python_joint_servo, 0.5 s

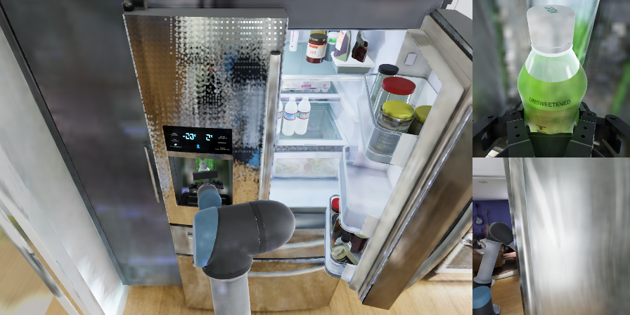R joints -167 -67 117 -199 -92 1, 635 274 214, 84 16 -52, 18 -98 0, 53. Camera -268 146 1106, 77 0 -64, 0 -100 0
arm.servo_j([-2.914, -1.165, 2.043, -3.479, -1.610, 0.021])
arm.gripper.move(0.053)

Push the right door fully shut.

arm.servo_j([-2.921, -1.158, 2.041, -3.483, -1.594, 0.018])
arm.gripper.move(0.085)
